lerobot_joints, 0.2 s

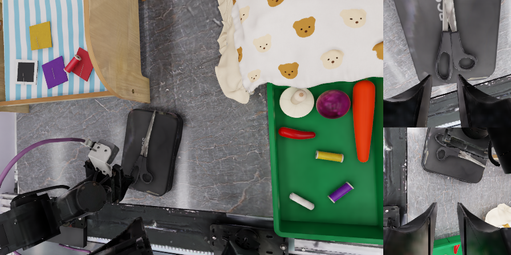R joints 66 53 70 -67 -1 -37, 100 -118 263, 23 60 -76, 92 12 37, 30. L joints -64 93 69 -47 -17 -46, 167 11 107, 38 -16 -91, -29 -96 5, 34. Camera 301 -349 675, -1 29 -96, 1 -96 -29
{"right_j1.pos": 66.1, "right_j2.pos": 52.9, "right_j3.pos": 69.9, "right_j4.pos": -67.1, "right_j5.pos": -1.2, "right_j6.pos": -37.0, "right_grip.pos": 34, "left_j1.pos": -64.5, "left_j2.pos": 93.0, "left_j3.pos": 68.5, "left_j4.pos": -47.0, "left_j5.pos": -16.5, "left_j6.pos": -45.6, "left_grip.pos": 39}

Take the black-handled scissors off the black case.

{"right_j1.pos": 66.1, "right_j2.pos": 52.9, "right_j3.pos": 69.9, "right_j4.pos": -67.1, "right_j5.pos": -1.2, "right_j6.pos": -37.0, "right_grip.pos": 34, "left_j1.pos": -64.5, "left_j2.pos": 93.6, "left_j3.pos": 66.6, "left_j4.pos": -47.2, "left_j5.pos": -18.5, "left_j6.pos": -45.5, "left_grip.pos": 41}
